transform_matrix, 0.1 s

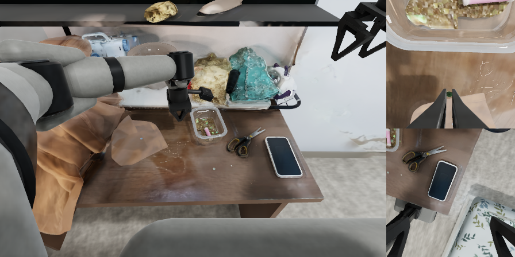R 477 -298 339, 13 14 -98, 35 -93 -9, 89. L 548 100 76, 2 1 -100, -98 -20 -2, 6. Base. Camera 62 58 527, 69 -1 -72, 0 -100 1
right matrix: 0.928 0.347 0.134 0.477 0.328 -0.933 0.145 -0.298 0.175 -0.090 -0.980 0.339; gripper: 0.089
left matrix: 0.201 -0.979 0.023 0.548 -0.980 -0.201 0.005 0.100 -0.001 -0.023 -1.000 0.076; gripper: 0.006
base: 0.000 0.000 0.000

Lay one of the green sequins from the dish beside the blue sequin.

right matrix: 0.928 0.348 0.134 0.477 0.328 -0.933 0.146 -0.298 0.176 -0.091 -0.980 0.339
left matrix: 0.189 -0.982 0.026 0.542 -0.982 -0.189 0.001 0.123 0.004 -0.025 -1.000 0.076; gripper: 0.003
base: 0.000 0.000 -0.001
